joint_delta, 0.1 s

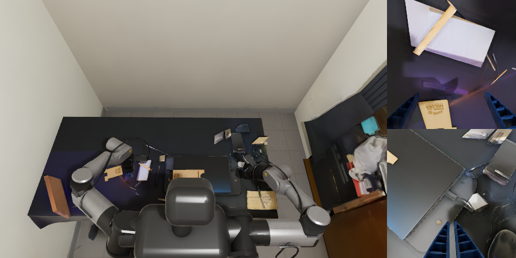R joints 0 -93 13 -112 83 -38 63, 368 -334 158, 40 35 -85, 66 -75 0, 6. L joints -67 69 -76 -82 -91 -67 -42, 396 347 85, -1 0 -100, -97 -24 1, 86. Camera -96 -41 1402, 51 0 -86, 1 -100 0

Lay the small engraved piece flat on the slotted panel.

R500500500500500500500499 L526519515616551503617493
